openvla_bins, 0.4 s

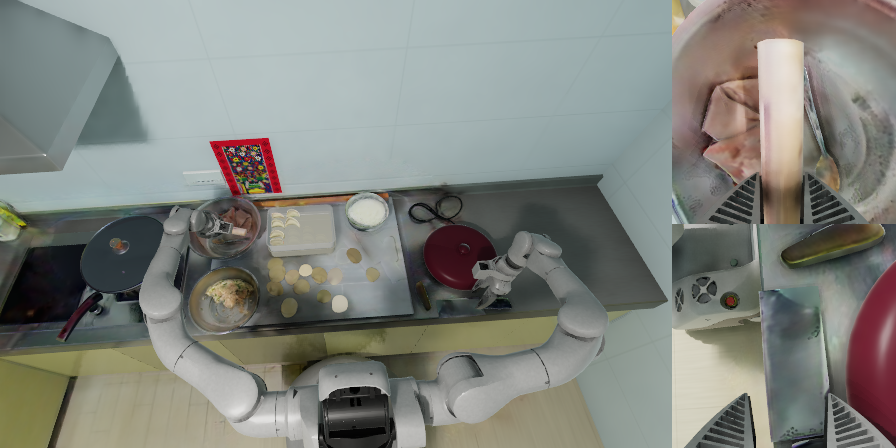R 517 273 1293, -18 64 75, 4 -75 66, 57. L -466 16 1424, -2 10 99, -19 98 -10, 30. Camera 1330, -2 -55 -83

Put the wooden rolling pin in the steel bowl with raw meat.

128 128 128 128 128 128 121 127 143 153 128 129 128 0
